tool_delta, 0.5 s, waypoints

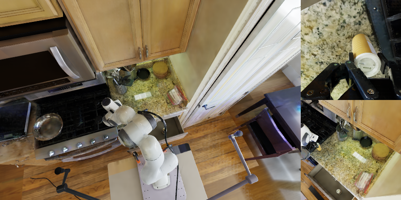R -324 1302 488, 1 99 11, -99 0 14, 48. Camera 1400, 0 90 44, 100 0 0

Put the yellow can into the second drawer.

R512486445500500500461
